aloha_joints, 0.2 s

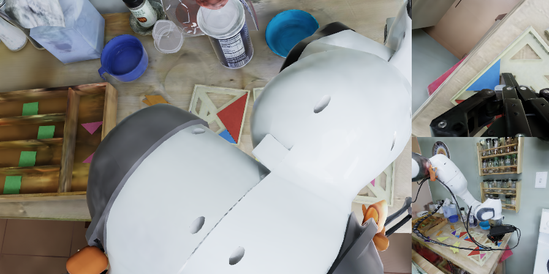R joints -47 27 9 -120 -6 148 -78, 463 -359 16, 1 0 -100, -69 72 0, 0. Camera 144 -205 856, 28 24 -93, 7 -97 -23
[-0.820, 0.477, 0.161, -2.091, -0.109, 2.578, -1.362, 0.00]

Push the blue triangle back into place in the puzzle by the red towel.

[-0.807, 0.497, 0.156, -2.057, -0.115, 2.559, -1.348, 0.00]
